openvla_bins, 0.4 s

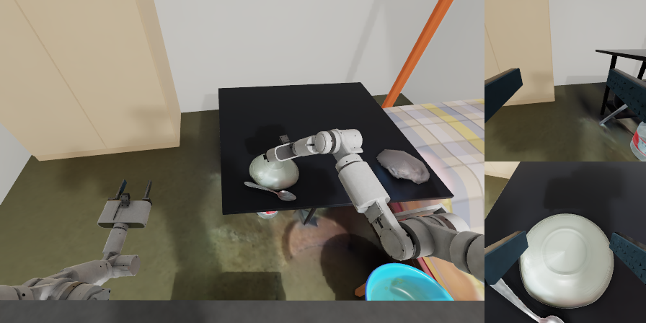R 139 -31 905, -22 6 97, 94 -26 23, 94. L -423 89 926, 0 -76 65, 100 0 1, 94. Base. Camera 1498, 0 -66 -75

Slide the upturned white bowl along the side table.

129 130 132 128 128 128 255 128 129 128 129 128 128 255 128 128 128
